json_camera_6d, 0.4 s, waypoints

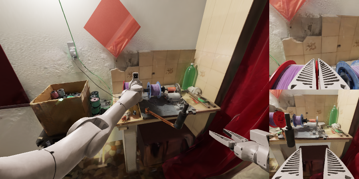R 450 231 582, -15 -11 98, 99 -6 14, 76. L 3 -73 933, -3 -28 96, 100 -2 2, 9. Base. Camera 613, 0 -89 -45
{"right": {"position": [0.450, 0.231, 0.582], "rotation": [-0.049, -0.992, -0.115, 0.988, -0.065, 0.141], "gripper": 0.076}, "left": {"position": [0.003, -0.073, 0.933], "rotation": [-0.012, -0.960, -0.279, 1.000, -0.019, 0.022], "gripper": 0.009}, "base": [0.000, 0.000, 0.000]}

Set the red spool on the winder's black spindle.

{"right": {"position": [0.451, 0.231, 0.582], "rotation": [-0.049, -0.992, -0.115, 0.988, -0.065, 0.141], "gripper": 0.077}, "left": {"position": [0.003, -0.112, 0.914], "rotation": [-0.014, -0.960, -0.281, 1.000, -0.021, 0.022], "gripper": 0.000}, "base": [0.000, 0.000, 0.000]}
